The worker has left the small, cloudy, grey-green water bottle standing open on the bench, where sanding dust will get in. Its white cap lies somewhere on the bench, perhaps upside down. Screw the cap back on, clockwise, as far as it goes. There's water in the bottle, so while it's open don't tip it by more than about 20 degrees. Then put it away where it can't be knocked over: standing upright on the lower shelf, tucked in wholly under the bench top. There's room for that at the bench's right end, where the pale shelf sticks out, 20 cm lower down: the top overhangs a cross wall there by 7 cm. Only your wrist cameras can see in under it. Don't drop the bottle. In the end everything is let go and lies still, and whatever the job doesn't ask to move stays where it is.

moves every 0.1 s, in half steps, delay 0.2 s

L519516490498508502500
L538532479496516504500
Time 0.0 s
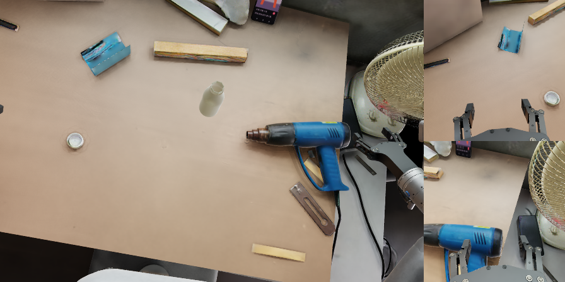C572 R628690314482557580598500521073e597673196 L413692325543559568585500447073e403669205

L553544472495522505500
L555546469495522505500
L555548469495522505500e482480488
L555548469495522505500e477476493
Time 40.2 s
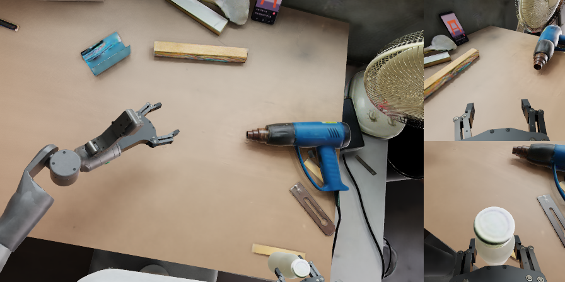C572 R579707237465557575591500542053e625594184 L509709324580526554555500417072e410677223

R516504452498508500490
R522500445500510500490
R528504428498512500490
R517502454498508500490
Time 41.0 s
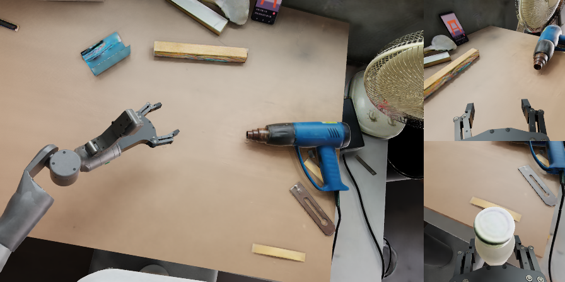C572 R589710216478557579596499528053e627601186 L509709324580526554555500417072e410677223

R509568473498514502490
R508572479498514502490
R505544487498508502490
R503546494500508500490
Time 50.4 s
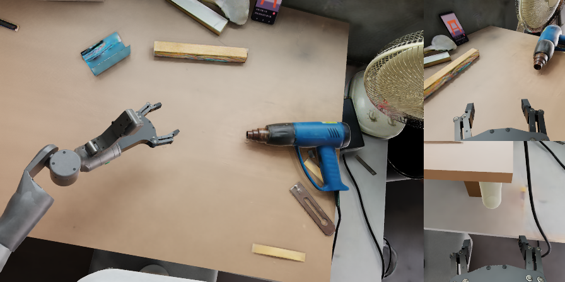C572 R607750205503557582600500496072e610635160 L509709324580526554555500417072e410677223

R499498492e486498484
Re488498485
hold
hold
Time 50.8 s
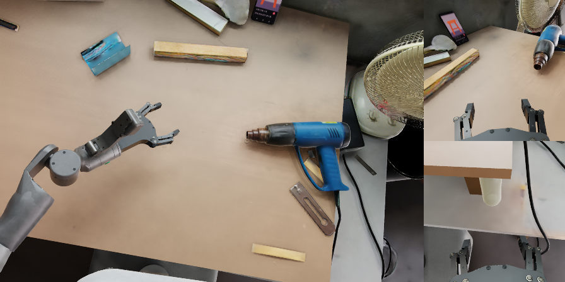C572 R607750202503557582600500496072e609634158 L509709324580526554555500417072e410677223

hold
hold
hold
hold
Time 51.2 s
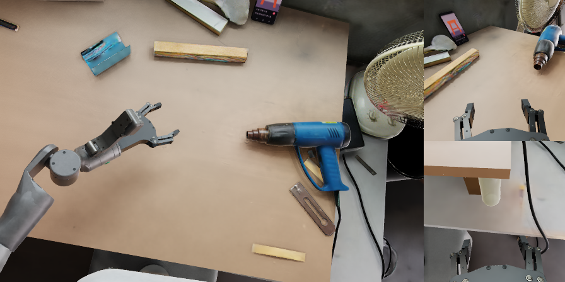C572 R607749202503557582600500496072e608634157 L509709324580526554555500417072e410677223

hold
hold
hold
hold
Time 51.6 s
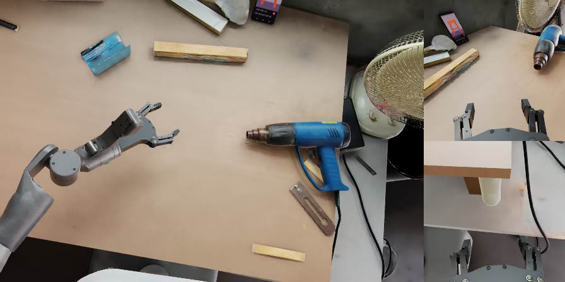C572 R607750202503557582600500496072e608634157 L509709324580526554555500417072e410677223

hold
hold
hold
hold
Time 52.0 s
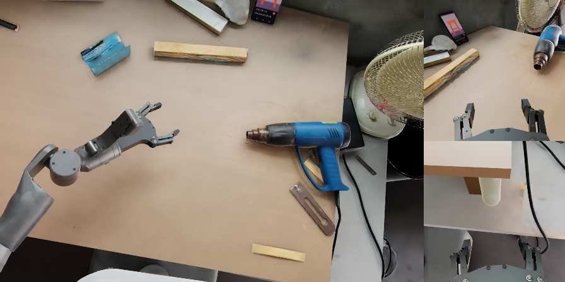C572 R607750202503557582600500496072e608634157 L509709324580526554555500417072e410677223

done
